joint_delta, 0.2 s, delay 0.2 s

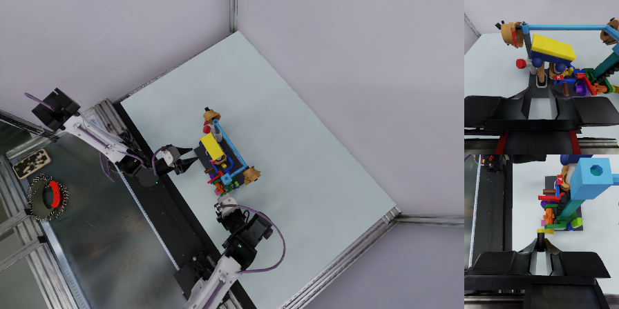R joints 13 72 42 -35 -56 -59, 207 -128 121, 3 85 -52, 100 -5 -2, 16. L joints -73 72 22 23 -69 -24, 221 103 136, 99 -4 -15, -4 -100 -1, 36. Camera 217 -169 955, 15 21 -97, 81 -59 0

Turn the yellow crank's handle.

R474551575476482460484 L500500500500500500501
